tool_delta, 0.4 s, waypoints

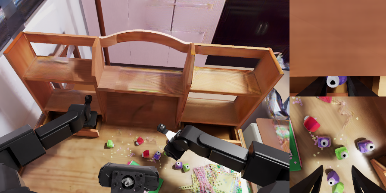R 130 788 344, -22 97 13, 61 3 79, 50. L -247 831 496, 3 97 26, 100 -1 -8, 29. Camera 859, 2 78 62, 100 -2 0

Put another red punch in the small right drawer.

R576440530511500445501 L500500500500500500489
